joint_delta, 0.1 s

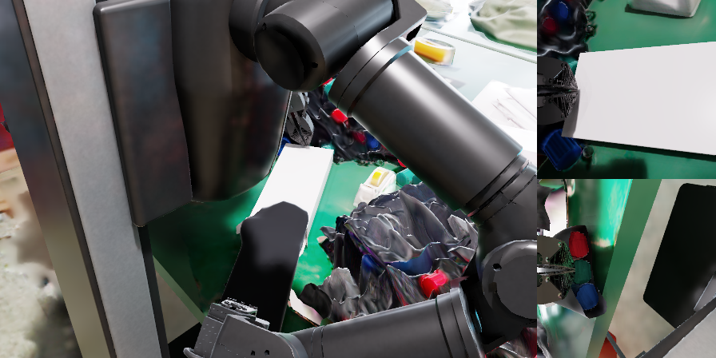R joints -18 -62 138 -117 159 31 68, -37 -134 42, 53 46 -71, -50 85 18, 0. L joints -42 57 -67 -109 -46 -1 -58, 447 175 61, 33 -17 -93, -48 82 -32, 0. Camera -402 -561 716, 57 59 -57, 72 -70 0

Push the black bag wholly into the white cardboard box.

R495499497497501501499500 L501499500500500501500500
